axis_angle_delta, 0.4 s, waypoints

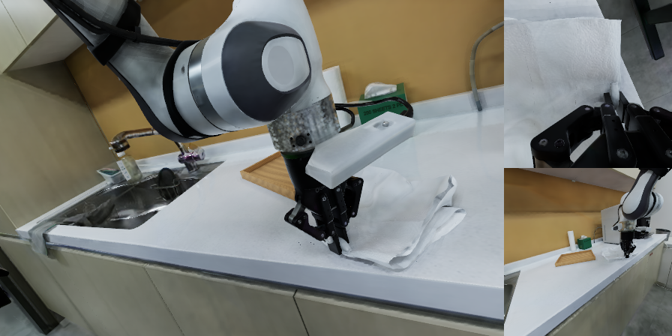R 485 -33 20, 0 0 -100, -88 47 0, 8. Camera 162 -199 294, 73 61 -31, 51 -79 -34

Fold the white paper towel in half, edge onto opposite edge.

position: -0.4 0.1 0.1; rotation: 0.80 0.55 -0.24 0.2; gripper: 0.0
